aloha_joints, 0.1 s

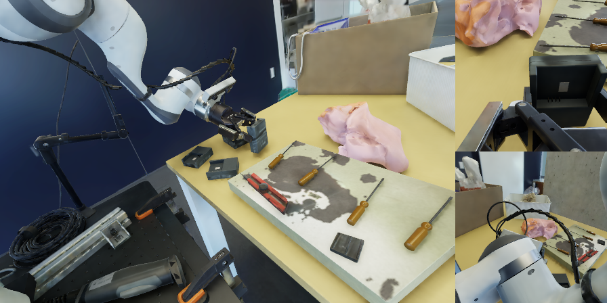R joints 29 62 4 -77 -67 99 -41, 659 142 67, 30 -86 -41, -94 -33 1, 66. Camera 294 -361 377, 39 78 -49, 81 -55 -22
[0.499, 1.082, 0.067, -1.351, -1.175, 1.720, -0.708, 0.76]

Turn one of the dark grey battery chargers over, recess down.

[0.514, 1.116, 0.062, -1.320, -1.184, 1.718, -0.696, 0.30]
